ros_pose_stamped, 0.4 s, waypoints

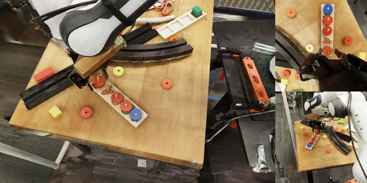R 657 70 31, -18 14 -97, 68 73 -2, 57. Camera 525 410 634, 1 -45 -89, -100 -1 0
pose: {position: {x: 0.6567, y: 0.0697, z: 0.0311}, orientation: {x: -0.364, y: -0.924, z: -0.034, w: 0.113}}
gripper: {position: 0.0573}

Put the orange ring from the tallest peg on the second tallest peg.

pose: {position: {x: 0.6518, y: 0.0695, z: 0.0397}, orientation: {x: -0.361, y: -0.925, z: -0.040, w: 0.114}}
gripper: {position: 0.0575}
